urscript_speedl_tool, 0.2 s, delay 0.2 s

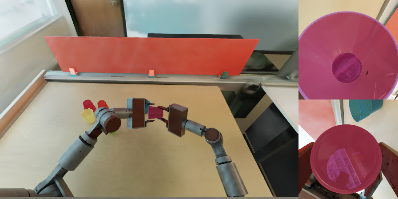R 63 640 496, -71 30 64, -1 90 -43, 61. L 16 639 496, 70 55 45, 0 -64 77, 84. Base. Camera 812, 0 73 68, 100 0 0

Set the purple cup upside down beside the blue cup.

speedl(in_tool([0.029, 0.005, -0.031, -0.01, -0.02, 0.00]), a=5) # right
rq_move(193) # right
speedl(in_tool([-0.001, -0.014, -0.160, 0.11, 0.09, 0.37]), a=5) # left
rq_move(0) # left
set_base([0.000, 0.000, 0.00])
